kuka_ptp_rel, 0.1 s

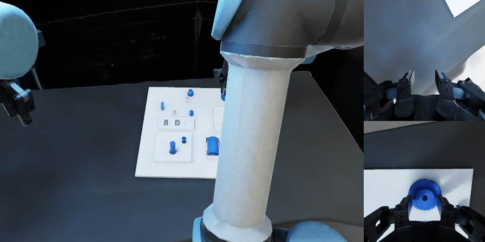R joints -197 -60 102 -131 -90 -6, 618 -297 44, 0 0 -100, -19 -98 0, 42. L joints -205 -117 117 -90 -89 18, 328 247 311, 0 2 -100, -69 -72 -2, 36. Camera -124 0 723, 67 -11 -73, -16 -99 0

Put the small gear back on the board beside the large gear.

L: GRIP(35.7)
